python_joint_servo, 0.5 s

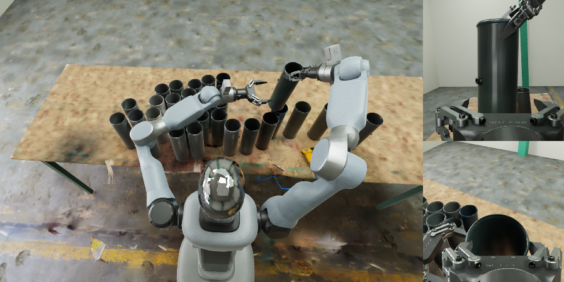R joints -70 -73 16 71 136 -28 -57, 602 -304 534, 67 40 -63, 50 -87 -1, 87. L joints 142 67 -125 -76 -86 8 26, 588 -230 433, 20 -98 -4, -97 -19 -13, 103. Camera -198 14 1224, 53 3 -85, 4 -100 -1
right.servo_j([-1.217, -1.283, 0.278, 1.234, 2.369, -0.489, -0.997])
right.gripper.move(0.087)
left.servo_j([2.485, 1.168, -2.177, -1.331, -1.509, 0.135, 0.453])
left.gripper.move(0.103)

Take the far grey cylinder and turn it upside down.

right.servo_j([-1.206, -1.284, 0.276, 1.234, 2.374, -0.485, -0.998])
right.gripper.move(0.046)
